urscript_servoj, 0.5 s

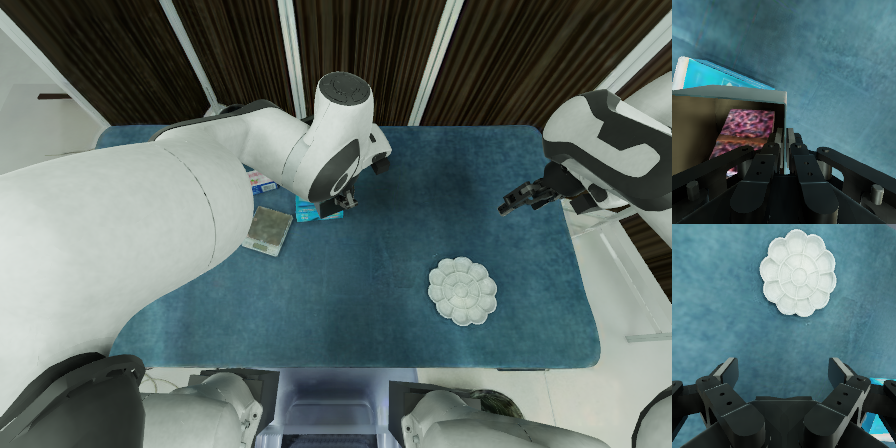R joints 0 -5 -18 -133 10 119 90, 443 -365 233, -8 22 -97, -33 91 24, 85. L joints 2 1 -30 -133 2 134 -13, 455 18 204, 1 2 -100, -88 -48 -2, 3. Camera 115 0 870, 38 3 -92, 7 -100 0
servoj([-0.0077, -0.0905, -0.3195, -2.3277, 0.1803, 2.0820, 1.5741]) # right
rq_move(1) # right
servoj([0.0414, 0.0137, -0.5171, -2.3183, 0.0359, 2.3323, -0.2231]) # left
rq_move(245) # left

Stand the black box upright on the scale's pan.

servoj([0.0913, -0.1380, -0.4468, -2.4656, -0.0826, 2.3385, -0.3270]) # left
rq_move(254) # left
